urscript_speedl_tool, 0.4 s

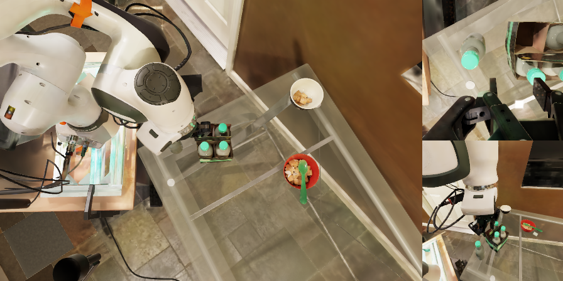R -69 731 169, 3 100 0, 100 -3 4, 47. Camera 956, 0 98 21, 100 0 0

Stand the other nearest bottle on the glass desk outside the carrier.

speedl(in_tool([-0.013, 0.043, 0.010, -0.01, 0.00, 0.00]), a=5)
rq_move(120)
